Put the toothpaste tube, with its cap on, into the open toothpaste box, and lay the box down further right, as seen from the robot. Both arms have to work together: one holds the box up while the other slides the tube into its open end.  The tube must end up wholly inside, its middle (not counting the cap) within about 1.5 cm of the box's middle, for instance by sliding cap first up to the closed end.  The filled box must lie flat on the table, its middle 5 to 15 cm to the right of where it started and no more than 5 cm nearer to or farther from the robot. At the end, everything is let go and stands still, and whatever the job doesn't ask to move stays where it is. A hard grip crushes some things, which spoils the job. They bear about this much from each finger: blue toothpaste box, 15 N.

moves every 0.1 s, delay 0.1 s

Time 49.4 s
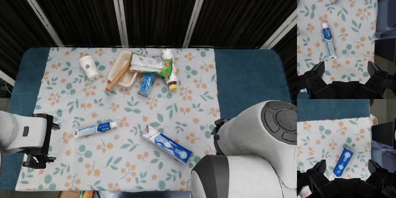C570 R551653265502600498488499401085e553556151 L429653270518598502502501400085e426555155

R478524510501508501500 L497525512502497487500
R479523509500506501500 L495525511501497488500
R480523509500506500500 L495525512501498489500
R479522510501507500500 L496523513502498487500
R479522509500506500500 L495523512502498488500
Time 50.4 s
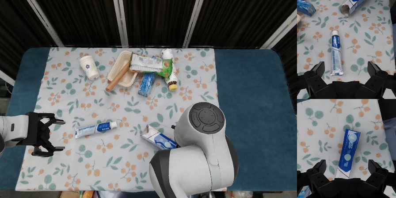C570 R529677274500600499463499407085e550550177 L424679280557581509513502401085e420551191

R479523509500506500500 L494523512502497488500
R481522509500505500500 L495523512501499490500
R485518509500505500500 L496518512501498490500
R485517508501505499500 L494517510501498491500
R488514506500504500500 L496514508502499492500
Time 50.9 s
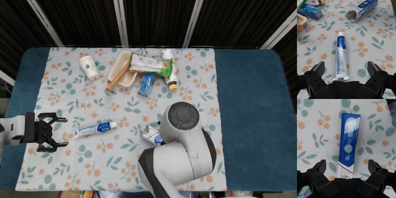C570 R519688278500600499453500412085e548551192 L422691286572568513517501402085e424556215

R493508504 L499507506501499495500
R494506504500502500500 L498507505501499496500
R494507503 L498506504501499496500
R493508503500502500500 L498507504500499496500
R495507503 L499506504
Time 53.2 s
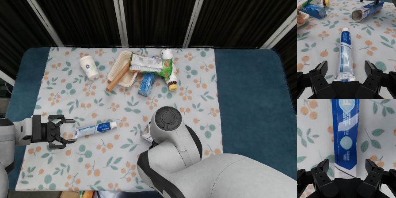C570 R514706280500600499445499416074e548557213 L424706290580557516520499402074e424569237

R500514502 L504511502
R500512501 L504511502
R500511501 L504510502
R499511500 L503510500
R499509500 L502507500
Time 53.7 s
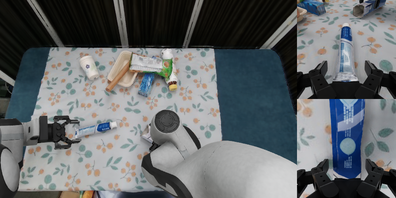C570 R514714281500600499445499416074e548561221 L426711290580557516520499402074e425573241

R500507500 L502506501
R500506501 L502506501
R500506501 L503507501
R499507501 L503508501
R500504500 L502505501
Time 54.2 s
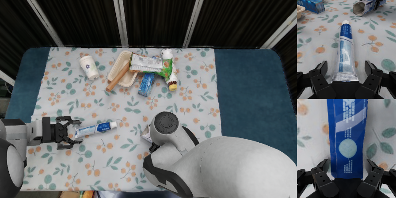C570 R514718281500600499445499416074e547563225 L428714291580557516520499402074e425575242

L500503500
hold
hold
hold
hold
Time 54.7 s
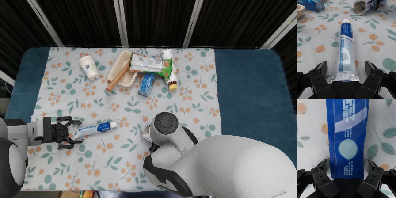C570 R514718281500600500445499416074e547564226 L428715291580557516520499402074e425576243

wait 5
R500500500500500500478 L500500500500500500460
R500500500500500500478 L500500500500500500460
R500500500500500500481 L500500500500500500460
R500500500500500500490 L500500500500500500468
L500500500500500500477
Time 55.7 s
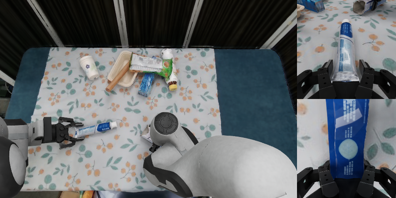C570 R514718281500600500445500416052e546563225 L428715291580557516520500402048e425576243

L500500500500500500486
L500500500500500500489
L500500500500500500489
L500500500500500500489
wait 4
R499487500 L500487500
R499474500 L500474500
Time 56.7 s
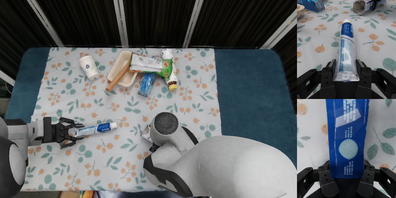C570 R514718281500600500445500416052e547563224 L428715291580557516520500402041e425574242

R502462502501497504500 L507457501500501503490
R504462503501494508500 L514452501499503507490
R506477503501494511500 L522459502497504509490
R504488503501494511500 L521468503497504509490
R501494503501494510500 L517476502497504509490
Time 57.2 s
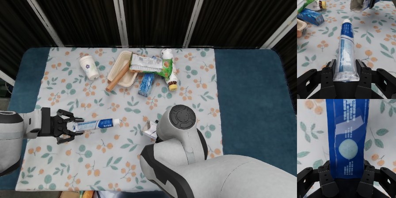C570 R515703283489599501452496412052e550556211 L434695292575565512515500401041e428560224

R502492504501494510500 L517474502498503509490
R502490505501494510500 L519471503498503509490
R502490504501494510500 L519472502497504508490
R503491505502494510500 L518473503497504508490
R503491505502494510500 L518472504498504509490
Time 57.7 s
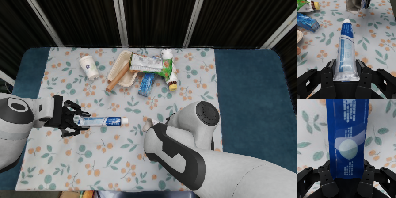C570 R516699285471596501464490407052e553555209 L443681294564577503508498400041e428553207

R502491505502494510500 L519472503498504509490
R502490505501494510500 L519472503497503509490
R503490505501494510500 L517473504497503509490
R504490505501494510500 L518472504498504508490
R504491505502494510500 L519471503498504508490
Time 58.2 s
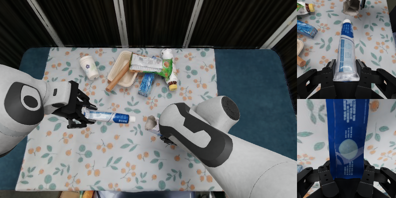C570 R517694287454589499477487404052e555554208 L453667297551586496500495400041e427551197

R503491505502494510500 L518472503497504509490
R502491505501494510500 L518472503497504509490
R502494505501495508500 L517473504498503508490
R502496504501497506500 L514477503498503507490
R501497502501498504500 L512480501498503506490
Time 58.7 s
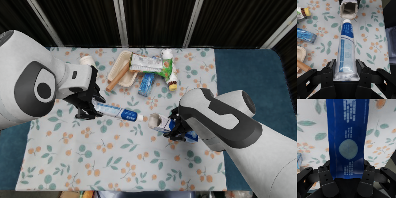C570 R519690289441580496489487402052e559555210 L463653299536593490494491401041e428550194

R501497502500498503500 L510484502498502505490
R501498503500499503500 L507489502499501503490
R501500501 L508494501
L509497499500500501490
L509498499
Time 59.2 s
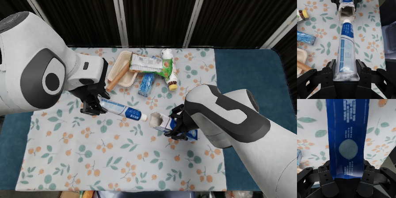C570 R519689290437578495491487401052e560555211 L467647299530595487491489401041e429550195

L508498500500500502490
L507497500
L508498500
L507498499499501500490
L503499500
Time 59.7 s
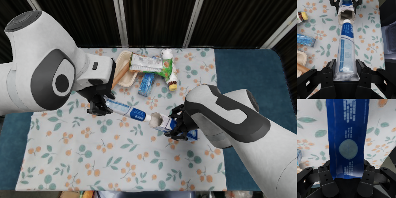C570 R519689290437578495491487401052e560555211 L471646299528595487491489401041e430550195

L502498500
hold
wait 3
L504501499
L506503499501499501490
L508506500
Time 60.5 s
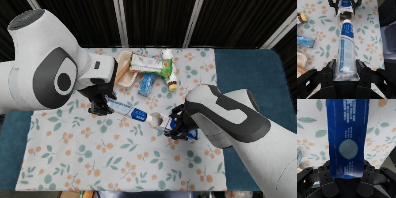C570 R519689290437577495491487401052e560555211 L473646299528595486490488401041e431551195

L507506500
L509508499
L513511498
L518515497
L519516497
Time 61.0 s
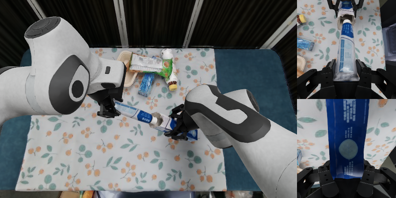C570 R519689290437577495491487401052e560555211 L478650298527595486491489401041e432551196

L520517498
L522519497
L526522496
L526522496
L517514497
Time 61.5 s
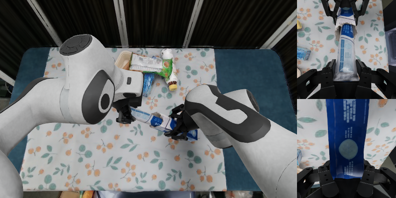C570 R519689290437577495491487401052e560555211 L490660295527595486491489401041e436552200

L513511498
L512510498
L515513498
L513511499
L507506500
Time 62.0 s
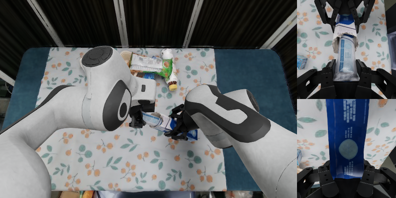C570 R519689290437577495491487401052e560555211 L498667294527595487491489401041e440553204

L505504500
L506505500
L507506499
L507505500
L506504500
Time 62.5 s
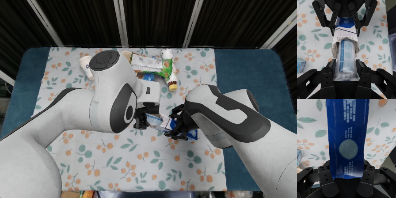C570 R519689290437577495491487401052e560555211 L501669293527595487491489401041e442553205

L505505500
L503503500
L502501500
hold
hold
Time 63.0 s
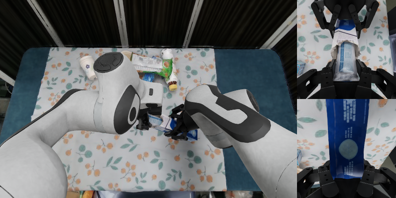C570 R519689290437577495491487401052e560555211 L502670293527595487491489401041e442554206

L500500500500500500522
L500500501500500500522
L500500501500500500521
L500501500500500500513
hold
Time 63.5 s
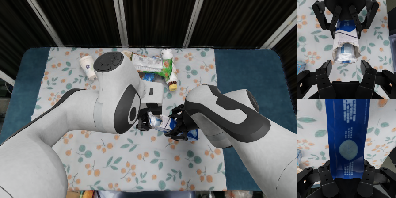C570 R519689290437577495491487401052e560555211 L503670293527595487491489401060e442554206

hold
hold
hold
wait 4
L487489503
L473478505
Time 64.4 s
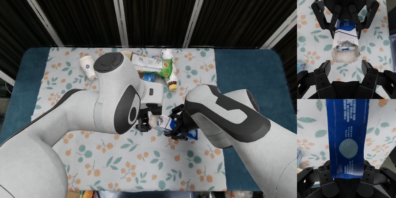C570 R519689290437577495491487401052e560555211 L502670293527595487491489401062e442553205

L463470506
L465471504
L483487501
L496498500
L502503499
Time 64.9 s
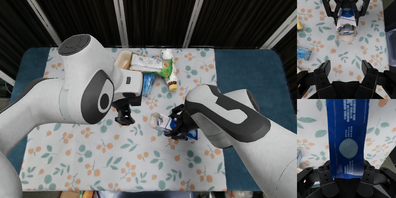C570 R519689290437577495491487401052e560555211 L489659296527595487491489401062e436552200

hold
L499498500
hold
hold
hold
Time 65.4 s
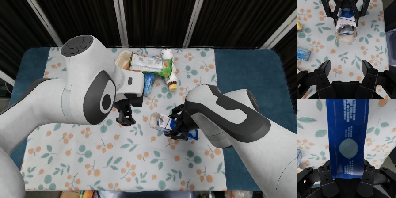C570 R519689290437577495491487401052e560555210 L489659296527595487491489401062e436552200

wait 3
R504504497501500495500
R509509495501500491500
R513515490501500486500
R515518489501500484500
R517519488501500483500
